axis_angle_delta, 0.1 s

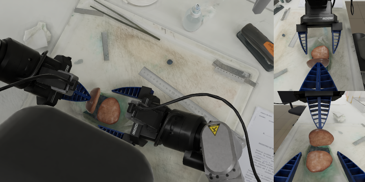R 227 41 45, -9 91 -41, 100 9 -1, 87. L 224 104 93, 7 -74 -67, -99 -10 0, 0. Camera 118 -81 1069, 17 8 -98, 43 -90 0

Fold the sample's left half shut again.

right position: 0.4 -1.3 1.5; rotation: -0.62 -0.59 0.52 0.8; gripper: 7.2
left position: 0.0 -0.2 0.0; rotation: 0.15 0.64 -0.75 0.2
